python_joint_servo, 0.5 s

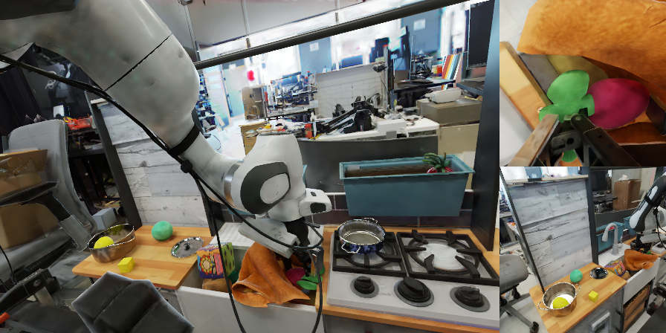R joints -15 73 -6 -76 10 150 -1, 636 -237 -22, 0 -1 -100, 42 91 -1, 62. Camera 184 -382 411, 86 41 -30, 37 -91 -19
arm.servo_j([-0.265, 1.278, -0.107, -1.333, 0.179, 2.616, -0.012])
arm.gripper.move(0.062)

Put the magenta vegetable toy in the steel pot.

arm.servo_j([-0.274, 1.281, -0.102, -1.331, 0.175, 2.614, -0.029])
arm.gripper.move(0.013)
